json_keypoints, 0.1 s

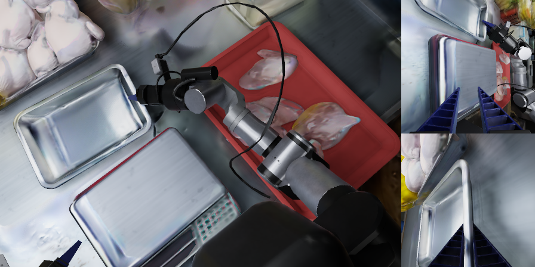R 633 -91 45, 72 47 -51, -12 -65 -76, 14. L 325 230 212, 43 -68 -60, 2 -66 76, 32. Camera 141 23 1026, 26 -20 -94, -61 -79 0
{"right": {"points": [547.4, -148.1, 107.0, 635.2, -80.4, 58.0, 631.3, -102.3, 32.5]}, "left": {"points": [272.7, 311.4, 283.7, 325.1, 213.3, 231.7, 324.1, 247.3, 192.5]}}

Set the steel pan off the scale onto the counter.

{"right": {"points": [548.5, -147.5, 102.2, 635.4, -84.1, 48.0, 633.1, -97.0, 32.9]}, "left": {"points": [272.7, 311.4, 283.8, 325.1, 213.1, 232.0, 324.1, 247.5, 192.3]}}
